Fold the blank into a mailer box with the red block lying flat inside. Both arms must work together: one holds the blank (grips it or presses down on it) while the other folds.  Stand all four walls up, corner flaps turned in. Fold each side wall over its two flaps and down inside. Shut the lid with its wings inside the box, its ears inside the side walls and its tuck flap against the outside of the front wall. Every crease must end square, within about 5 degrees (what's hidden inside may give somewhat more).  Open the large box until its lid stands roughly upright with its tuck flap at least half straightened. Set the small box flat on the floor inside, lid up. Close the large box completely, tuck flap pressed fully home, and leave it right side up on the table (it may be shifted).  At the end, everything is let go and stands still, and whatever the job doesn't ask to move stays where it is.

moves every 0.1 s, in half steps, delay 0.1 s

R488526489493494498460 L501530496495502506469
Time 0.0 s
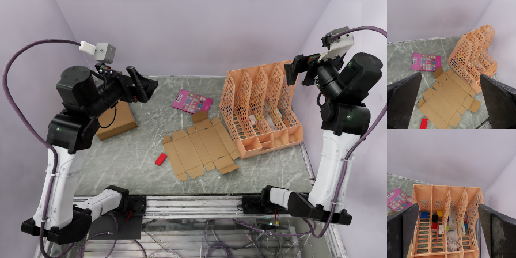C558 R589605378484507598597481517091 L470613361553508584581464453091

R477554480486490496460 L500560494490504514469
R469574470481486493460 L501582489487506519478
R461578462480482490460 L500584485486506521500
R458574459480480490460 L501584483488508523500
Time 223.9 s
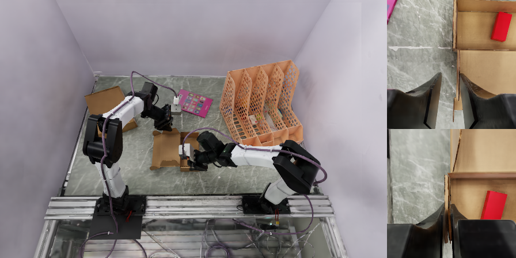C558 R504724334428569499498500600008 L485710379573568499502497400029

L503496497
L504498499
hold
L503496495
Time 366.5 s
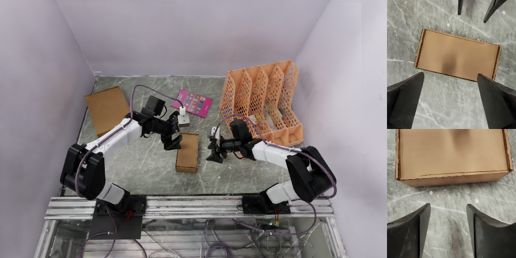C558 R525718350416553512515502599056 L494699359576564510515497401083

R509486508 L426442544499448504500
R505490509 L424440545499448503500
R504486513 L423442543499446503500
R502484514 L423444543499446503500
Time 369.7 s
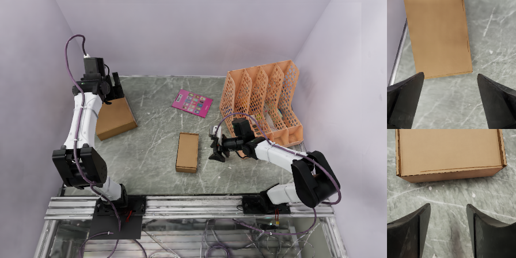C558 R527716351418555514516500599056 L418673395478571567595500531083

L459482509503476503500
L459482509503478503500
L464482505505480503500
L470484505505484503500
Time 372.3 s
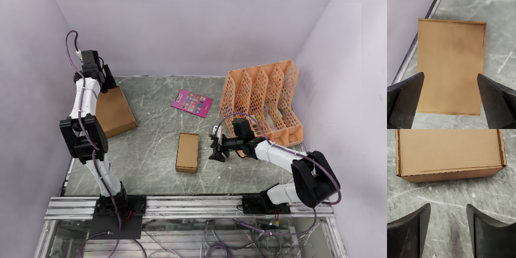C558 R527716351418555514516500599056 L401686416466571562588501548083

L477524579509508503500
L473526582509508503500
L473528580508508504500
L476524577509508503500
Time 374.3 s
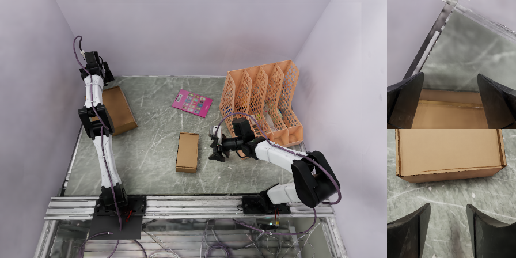C558 R527716351418555514516500599056 L384713453463566566587500548083

L506544505496508501500
L504528505500508500500
L503518510503508501500
L504524507503508501500
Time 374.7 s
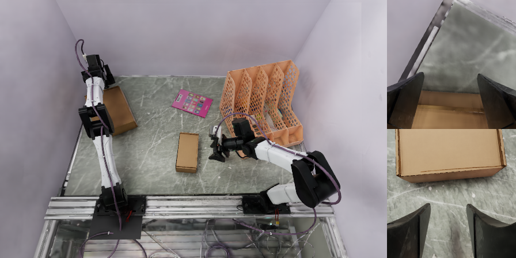C558 R527716351418555514516500599056 L384719453464567564588501548083

L505522503501508502500
L506514505501508502500
L504496507503508501500
L504488507504508501500
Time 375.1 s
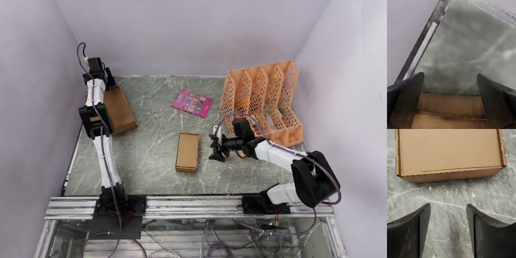C558 R527716351418555514516500599056 L384723453464568564588501548083

L504490507504508501500
L504490507504508501500
L504490505503506501500
L503490503
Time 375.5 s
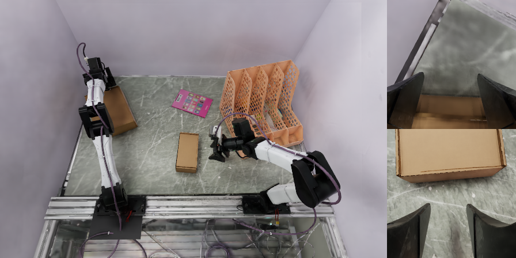C558 R527716351418555514516500599056 L384723453465568565588501547083

L503488501
L503488501
L503488501
L500490500
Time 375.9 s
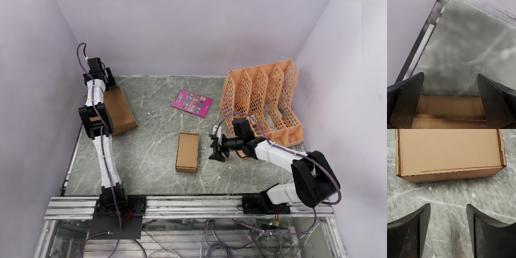C558 R527716351418555514516500599056 L384723453466568565589501545083

L500490500
L500490500
L500490500
L500490500
L500490500
L500490500
L500492500
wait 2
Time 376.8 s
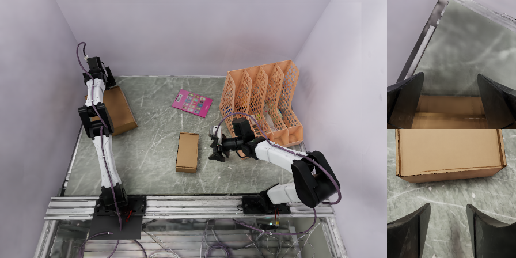C558 R527716351418555514516500599056 L384722454466567566589501545083

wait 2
L505504494
L507504489
L515504483500504500500
L522498485503506501500
L535500485503510501500
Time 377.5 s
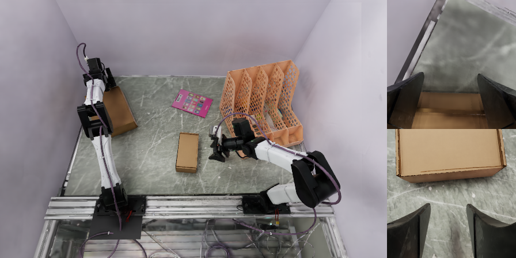C558 R527716351418555514516500599056 L385722451466568565589501545083

L544502486503514501500
L557506482502522499500
L571510478502526499500
L585512471500532500500
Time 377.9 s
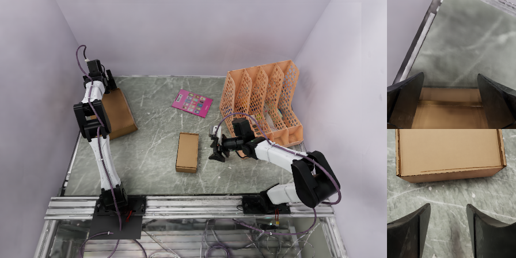C558 R527716351418555514516500599056 L388720446468567567591501542083

L595518468498536501500
L599522462498538501500
L597528457496540499500
L595534449493540498500
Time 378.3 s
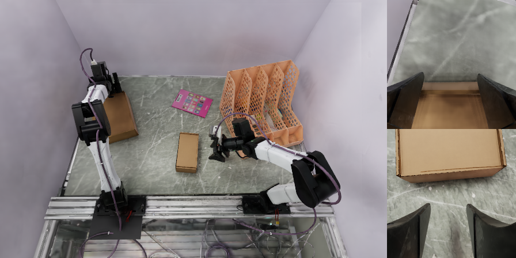C558 R527716351418555514516500599056 L398717440477565573595500530083

L591538444491540499500
L591544437491540499500
L586548435489538497500
L574554447487534498500
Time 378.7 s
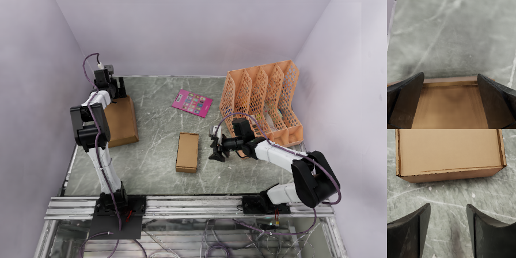C558 R527716351418555514516500599056 L408714433487562577599501516083

L565554454486530496500
L556552459487526498500
L553552456487524498500
L551552456485522499500
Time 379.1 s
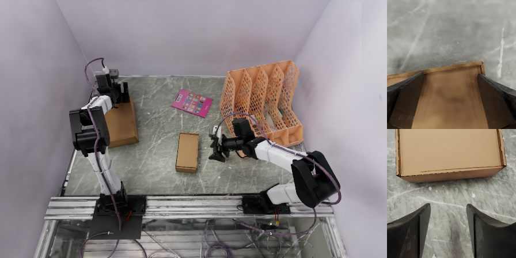C558 R527716351418555514516500599056 L413715427495562578600501506083

L544552467484518497500
L539552471484516497500
L537552470484516497500
L537552465484516497500
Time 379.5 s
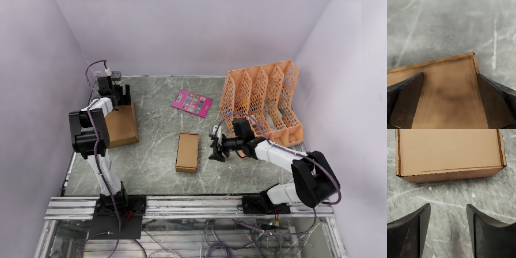C558 R527716351418555514516500599056 L416715425499562578600501501083

L539550463484516497500
L539552465484516497500
L536550468484514497500
L531550473484512497500
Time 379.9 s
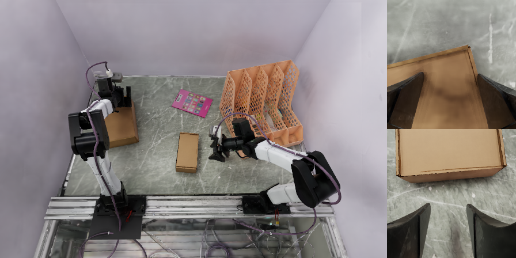C558 R527716351418555514516500599056 L418715422502562578600501497083

L529550478484510497500
L527550479486508496500
L527550479486508496500
L527550479486508496500
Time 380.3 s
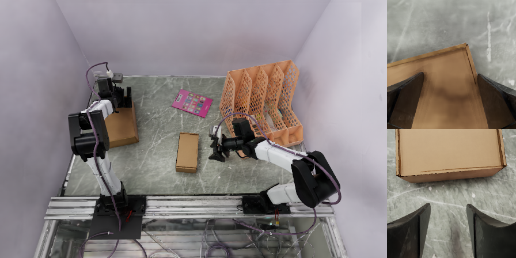C558 R527716351418555514516500599056 L418715422502562578600501496083

L525548480484508497500
L522548478484508497500
L521548479484506497500
L521548479484506495500
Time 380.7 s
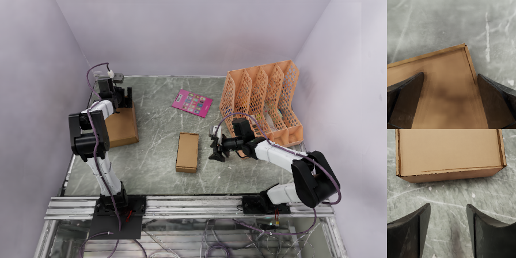C558 R527716351418555514516500599056 L419715422503561579600502495083

L518548478484504495500
L518546478484504495500
L518546478484504495500
L515526481484504495500
L511504482484504495500
L506482486484504495500
L501462491486504496500
